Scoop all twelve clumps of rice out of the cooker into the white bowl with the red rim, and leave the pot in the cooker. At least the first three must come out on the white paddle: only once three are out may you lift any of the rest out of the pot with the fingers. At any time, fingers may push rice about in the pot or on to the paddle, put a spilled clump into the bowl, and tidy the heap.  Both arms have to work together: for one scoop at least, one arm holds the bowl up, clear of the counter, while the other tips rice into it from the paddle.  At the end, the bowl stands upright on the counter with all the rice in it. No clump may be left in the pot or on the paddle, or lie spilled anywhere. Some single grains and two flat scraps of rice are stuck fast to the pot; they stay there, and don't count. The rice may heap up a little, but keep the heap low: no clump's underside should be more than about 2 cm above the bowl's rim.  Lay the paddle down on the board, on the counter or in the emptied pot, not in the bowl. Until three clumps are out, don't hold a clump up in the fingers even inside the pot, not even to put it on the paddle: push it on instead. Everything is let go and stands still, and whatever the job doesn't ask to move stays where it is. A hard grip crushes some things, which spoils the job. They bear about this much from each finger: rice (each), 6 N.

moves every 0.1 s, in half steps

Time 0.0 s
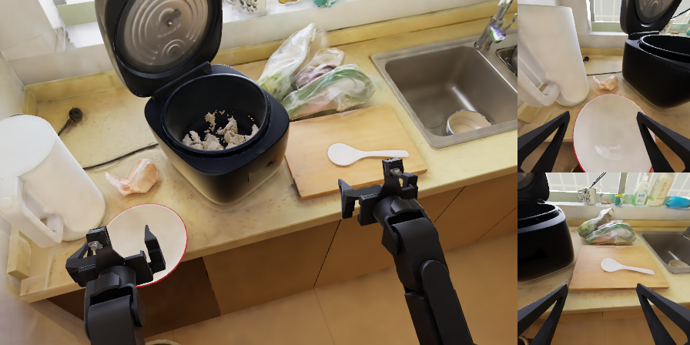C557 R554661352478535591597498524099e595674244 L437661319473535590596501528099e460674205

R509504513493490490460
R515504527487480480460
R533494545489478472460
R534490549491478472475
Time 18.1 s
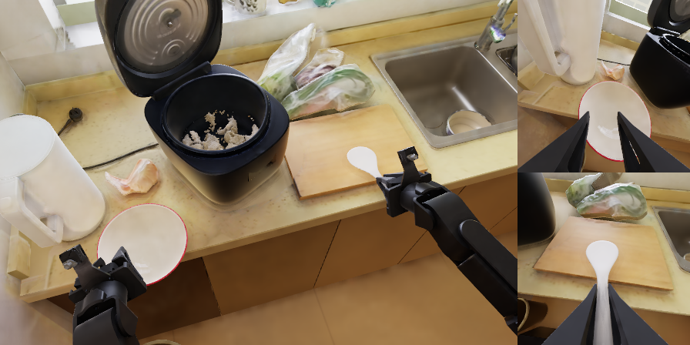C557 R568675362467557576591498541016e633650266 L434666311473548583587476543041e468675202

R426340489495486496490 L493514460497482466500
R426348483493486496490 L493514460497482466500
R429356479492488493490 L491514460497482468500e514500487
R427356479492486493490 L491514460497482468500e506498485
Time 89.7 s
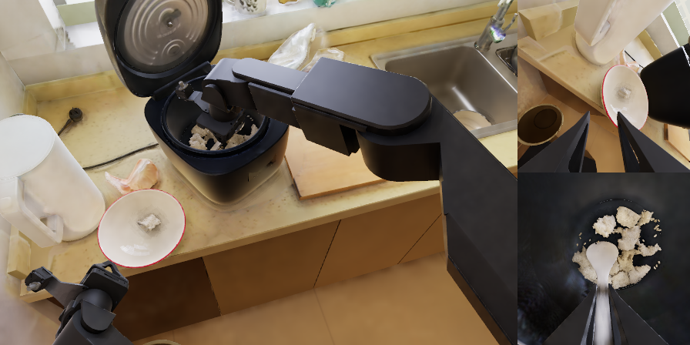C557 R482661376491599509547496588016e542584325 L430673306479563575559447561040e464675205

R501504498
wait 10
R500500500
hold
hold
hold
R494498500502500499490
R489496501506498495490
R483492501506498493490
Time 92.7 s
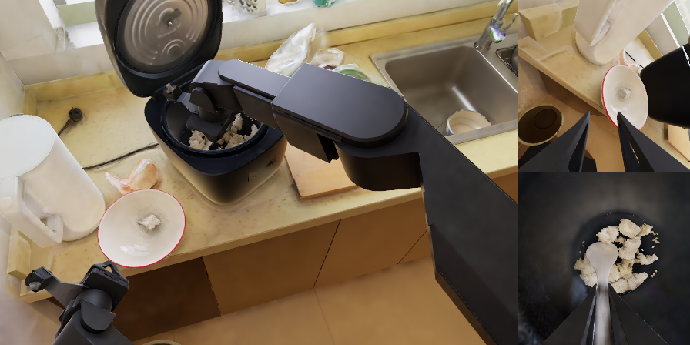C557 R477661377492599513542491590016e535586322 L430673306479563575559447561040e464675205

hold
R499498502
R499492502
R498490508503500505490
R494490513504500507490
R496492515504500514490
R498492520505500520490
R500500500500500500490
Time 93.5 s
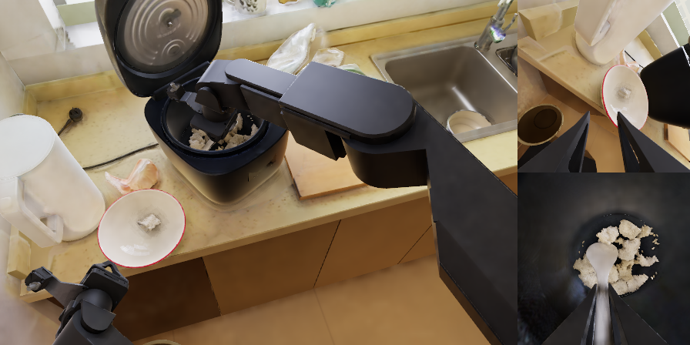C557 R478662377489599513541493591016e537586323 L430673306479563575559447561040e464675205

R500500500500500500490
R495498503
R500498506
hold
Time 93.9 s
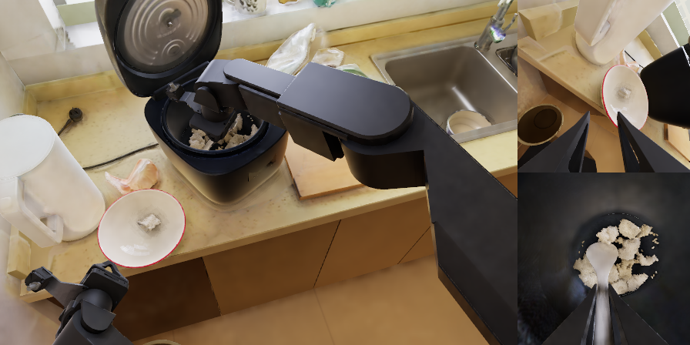C557 R477662377490599513542493591016e538586323 L430673306479563575559447561040e464675205

R499498504
R514488496502508509490
R527476485500514515490
R538464484498514520490
R535448487500514523490
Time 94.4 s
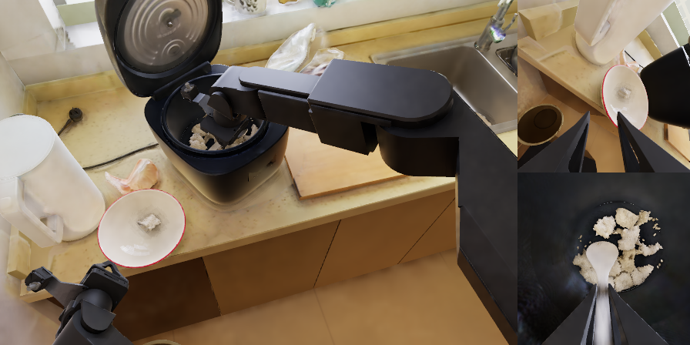C557 R483662375483597514553497585016e550583327 L430673306479563575559447561040e464675205

R519440493507520527490
R512436495514526525490
R504448493516532523490
R496458493519534522490e544504506
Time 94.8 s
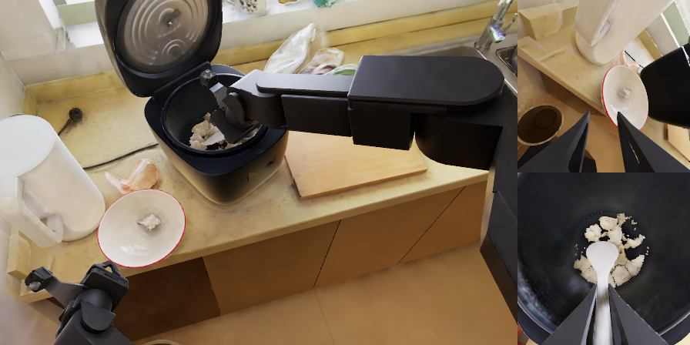C557 R485655375473592529572499569016e562582330 L430673306479563575559447561040e464675205

R490470497518538518490e520520504
R485490500516540517490
R482506503515538513490
R467502505514534510490
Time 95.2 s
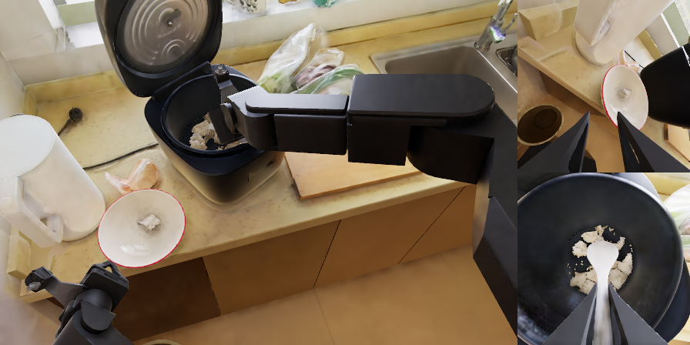C557 R485655378478584549590498543016e561588330 L430673306479563575559447561040e464675205

R459494513510532509490
R470494533507534506490
R487490552494528500490
R494484563482524497490
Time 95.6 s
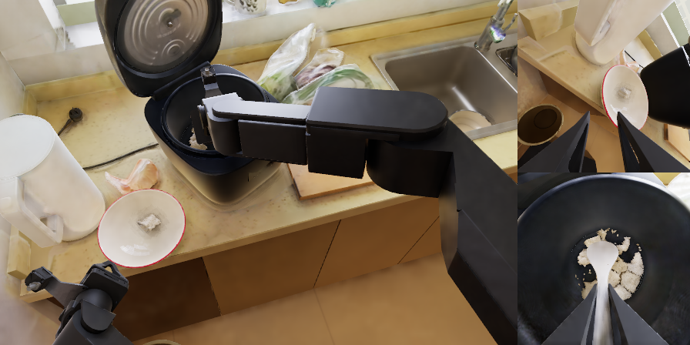C557 R478658380485586548596501528016e547592326 L430673306479563575559447561040e464675205

R500482573487524496490
R500480573491524495490
R506478552497516497490
R514474537504512499490
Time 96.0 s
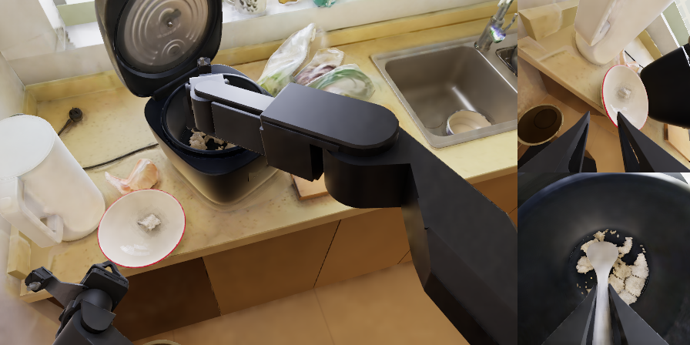C557 R475660386492591540598501518016e533591321 L430673306479563575559447561040e464675205

R520474533508506500490
R518474530508506500490
R516474530508504500490
R516474530508504500490
R516474530508506500490
R516474530508506500490
R517480528508504500490
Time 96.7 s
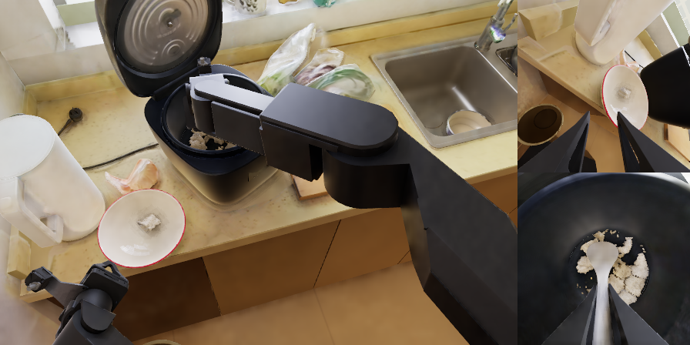C557 R475660386492592539598501518016e533591321 L430673306479563575559447561040e464675205

R517486528508504502490
R517490528508504502490
R500500500500500500490
hold
R503498503
R503498503
R505494504504502499490
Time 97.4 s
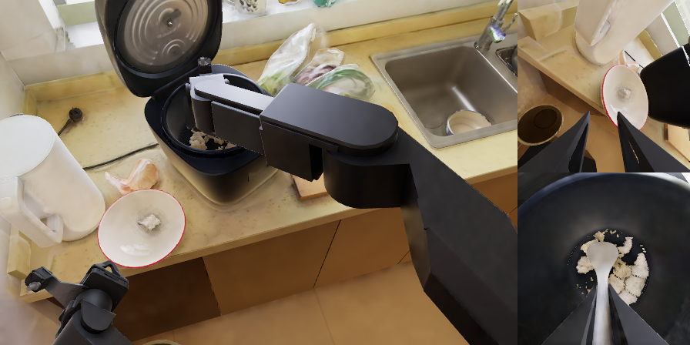C557 R475660385492591540598501517016e533591321 L430673306479563575559447561040e464675205

R511492505508504500490
R514492510508502500490
R516492515
R521496521504502501490
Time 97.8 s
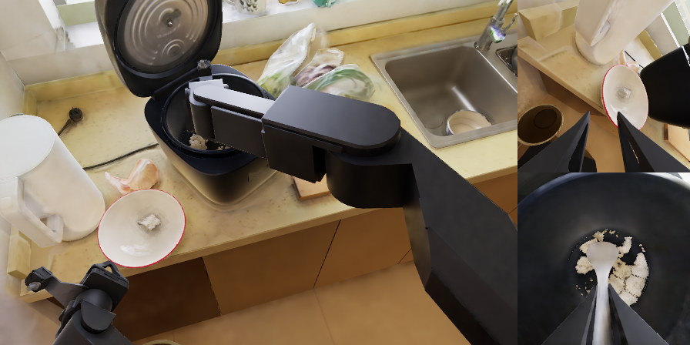C557 R476661385493590543599500517016e534591321 L430673306479563575559447561040e464675205

R521500523506502502490
R521500521
R520502516
R522508517500504500490
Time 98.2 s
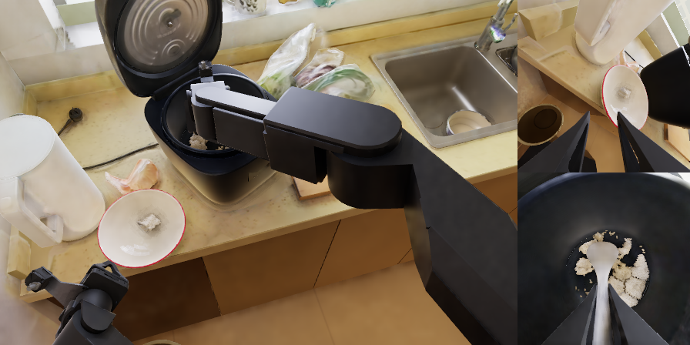C557 R476661386492590544598500518016e535592321 L430673306479563575559447561040e464675205

R520506516
R500500500500500500490
hold
R502500501
R504498501
R504496499
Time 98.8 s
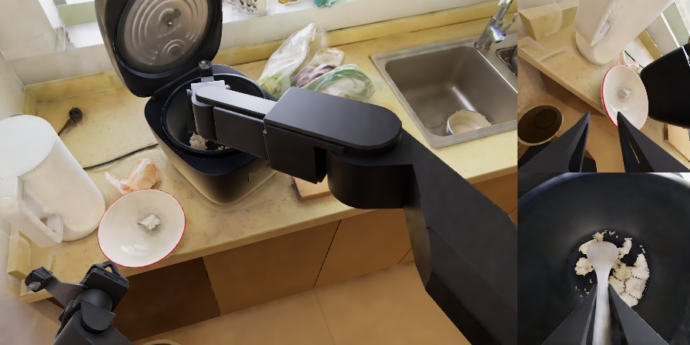C557 R476661385492590543599501517016e535592321 L430673306479563575559447561040e464675205

R506496502
R504496501
R505496504
R505496506
R507496506
R507494506
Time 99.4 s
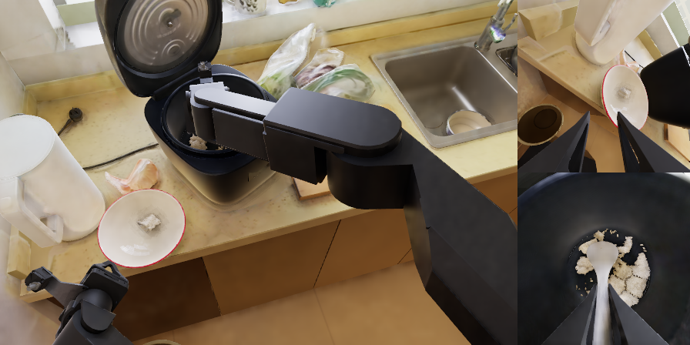C557 R475662385492590543598500517016e535592321 L430673306479563575559447561040e464675205

R508490509
R509484511498502499490
R511482514
R511482518
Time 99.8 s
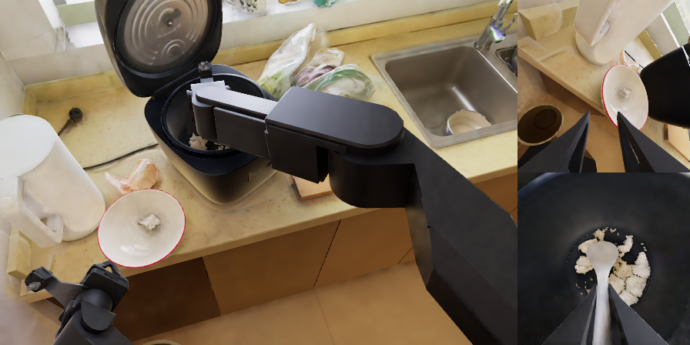C557 R476662384492591542598501518016e535592322 L430673306479563575559447561040e464675205

R516484523504504501490
R517486521
R519490522504504499490
R517494521506504500490
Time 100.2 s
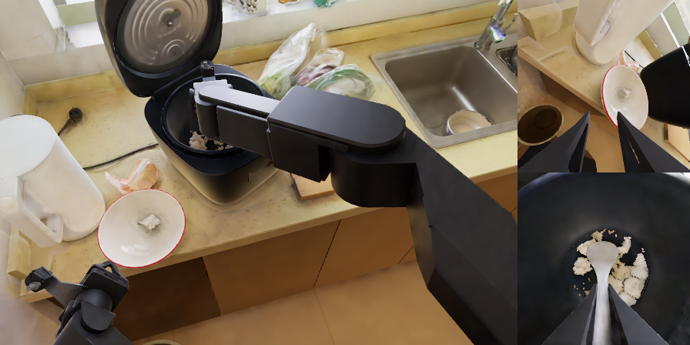C557 R477662385491590542598501518016e536592322 L430673306479563575559447561040e464675205

R513494518504504501490
R515502513
R515506513
R514506510
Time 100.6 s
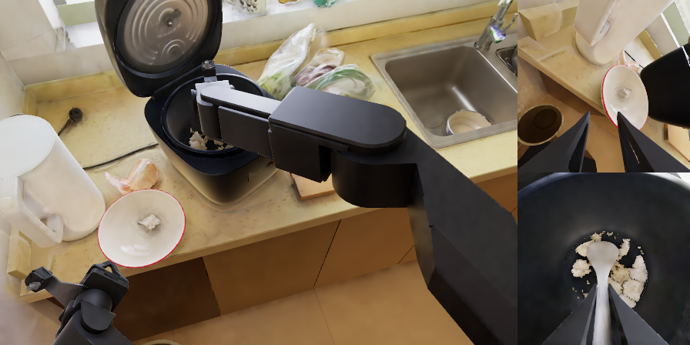C557 R477662386491590543598501518016e536592322 L430673306479563575559447561040e464675205

R512502510
R510500507
R510500507
R510500507
R510500507
R508500507
R505498506
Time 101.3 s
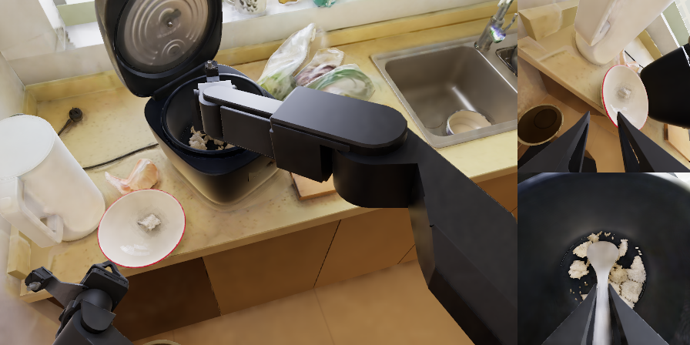C557 R478663387492590544599501517016e537593322 L430673306479563575559447561040e464675205

R501498502
R499496502
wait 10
R497500495496500501490
R497500489491500502490
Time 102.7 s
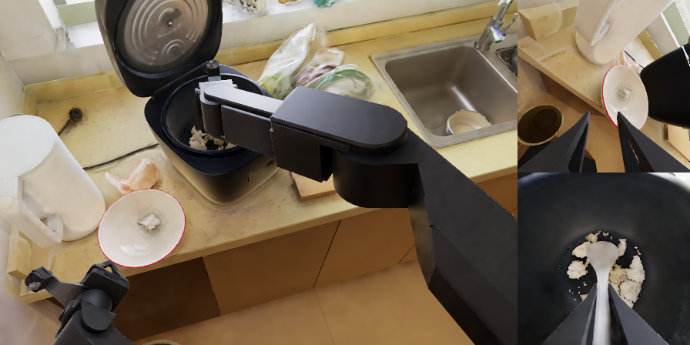C557 R479663387492590542599501516016e537593322 L430673306479563575559447561040e464675205

R498498485488500505490
R494494484485500508490
R499490487485502510490
R499488487485502510490
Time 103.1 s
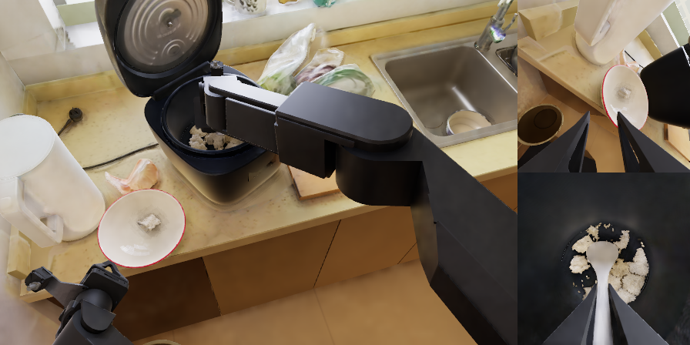C557 R479663385488594533599508513016e538592323 L430673306479563575559447561040e464675205

R498486487485502508490
R495484488486502506490
R493484490486500506490
R492484491488502507490
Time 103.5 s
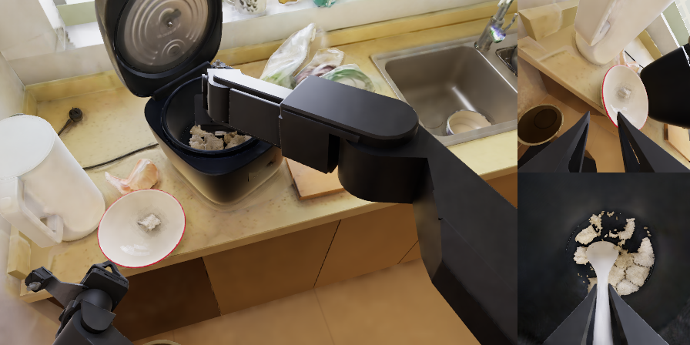C557 R479661382484596523598513511016e540591324 L430673306479563575559447561040e464675205

R494486492492502506490
R491486489493502504490
R492488491
R488488490496500501490
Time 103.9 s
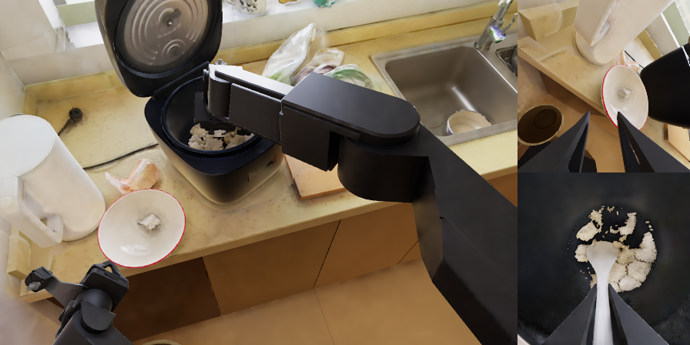C557 R478661380483597518598515509016e540590324 L430673306479563575559447561040e464675205

R487490486
R484490485496500501490
R478492481
R475490478
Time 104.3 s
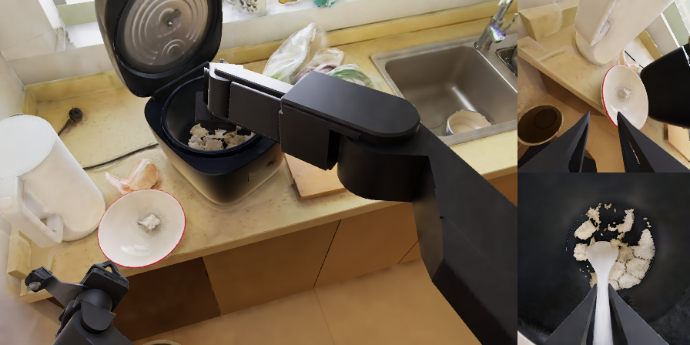C557 R479660380484597517599515506016e540590324 L430673306479563575559447561040e464675205

R472492473
R475492478
R476492481497494503490
R480492484497496503490
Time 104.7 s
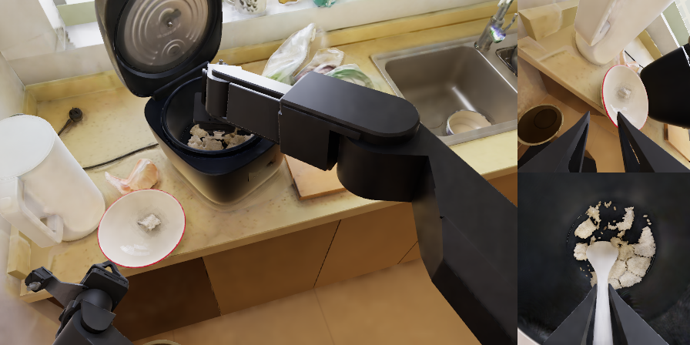C557 R478660379484597517599515505016e539590324 L430673306479563575559447561040e464675205

R480494484
R480494484
R480494484498494501490
R481494486
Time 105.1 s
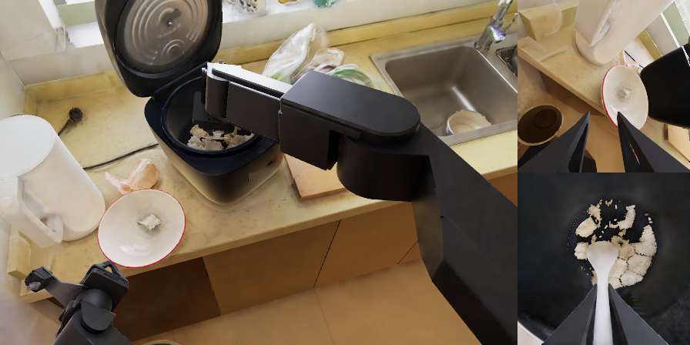C557 R478659378484597516599516505016e539589324 L430673306479563575559447561040e464675205

R482496489
R490500491
R497502495
hold
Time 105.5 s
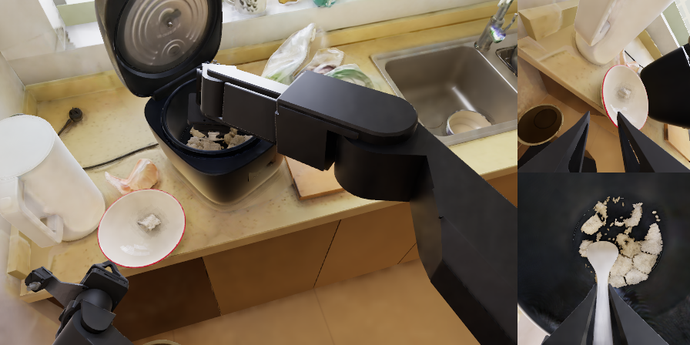C557 R476659377483597516598516507016e539589323 L430673306479563575559447561040e464675205

hold
hold
R497500497518494497490
R493496494534486491490
R496490491530474490490
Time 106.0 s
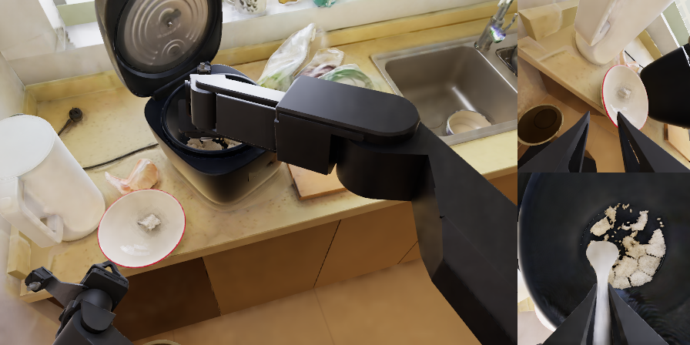C557 R471657374483595527598512517016e540589324 L430673306479563575559447561040e464675205

R511488505521472492490
R519488520518472495490
R516482525520472497490
R511488528509478496490
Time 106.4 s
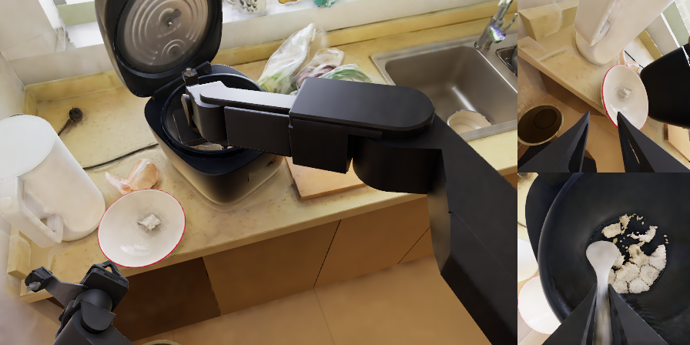C557 R470657372478593531591508540016e544588325 L430673306479563575559447561040e464675205

R509498532499484496490
R516496540e500502500
R515492534507504498490
R510498517
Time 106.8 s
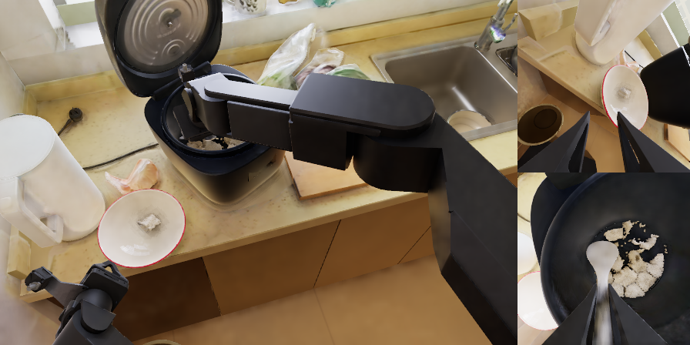C557 R470656375478593529588507546016e544588325 L430673306479563575559447561040e464675205

R511500514
R511500514
R511500514
R511500514
R509502511
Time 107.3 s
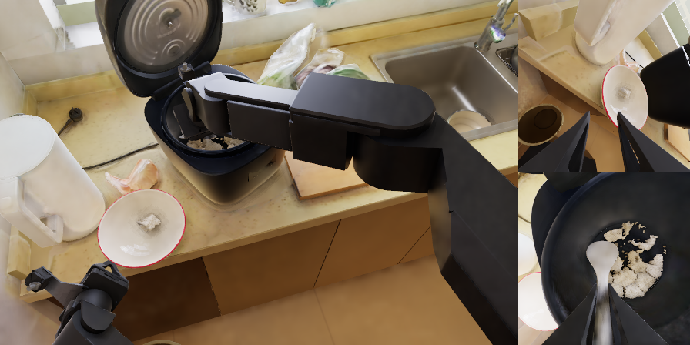C557 R470656376478593530589506546016e544588325 L430673306479563575559447561040e464675205

R508502509
R507504504
R505504504
R506504502
R506504502
R505502504
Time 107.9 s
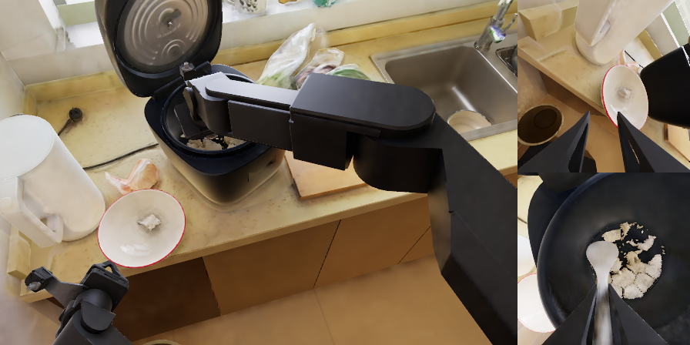C557 R471656376478593530589506545016e544588325 L430673306479563575559447561040e464675205

R503500503
hold
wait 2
R501506502496500499490
R501510504494500500490
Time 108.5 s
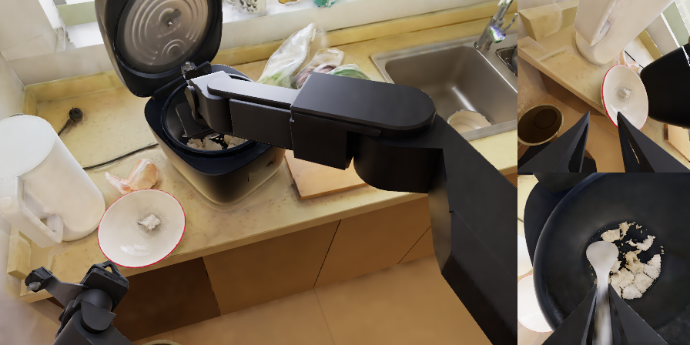C557 R472657377478593529589506545016e544588325 L430673306479563575559447561040e464675205

R501512502491500502490
R498512493489498503490
R495506488491498504490
R496504484491498502490
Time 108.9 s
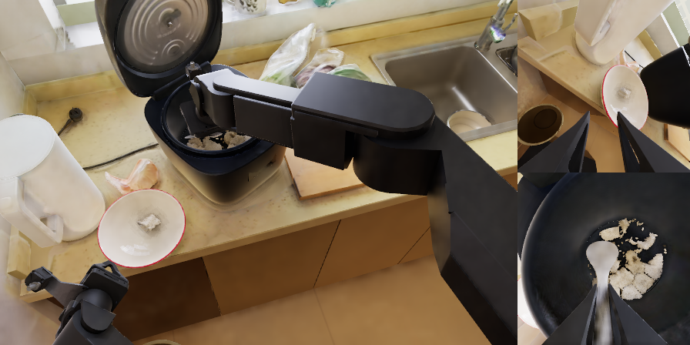C557 R472658377477594524589509545016e544589325 L430673306479563575559447561040e464675205

R496500484490496499490
R498496487488494497490
R496494484488496497490
R494492486493496496490
